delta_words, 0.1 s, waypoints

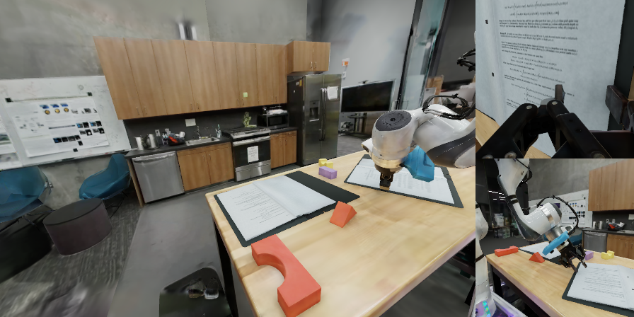R 561 337 588, 46 78 43, -55 63 -56, 45. Camera 369, -3 30 95, 100 10 0

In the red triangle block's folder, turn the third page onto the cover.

R left 4 down 4 near 7 tipleft 1 open 1
